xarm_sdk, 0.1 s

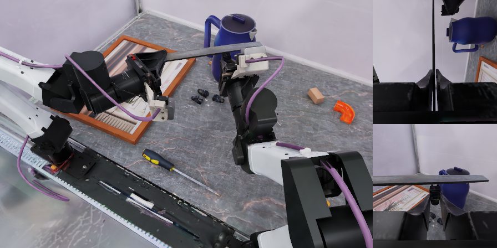R 320 -41 266, 73 62 29, 64 -77 0, 19. L 224 78 301, 90 -44 0, 1 1 -100, 5. Camera -205 -227 716, 54 31 -78, 50 -87 0
right.set_servo_cartesian([319.6, -41.1, 266.2, -0.1, -73.4, -139.9])
right.set_gripper_position(189)
left.set_servo_cartesian([224.5, 78.1, 300.6, -89.9, 0.4, -116.1])
left.set_gripper_position(53)

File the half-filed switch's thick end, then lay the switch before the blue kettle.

right.set_servo_cartesian([318.7, -42.2, 279.7, 0.6, -73.1, -140.4])
right.set_gripper_position(0)
left.set_servo_cartesian([224.5, 78.0, 300.8, -89.9, 0.4, -116.1])
left.set_gripper_position(0)
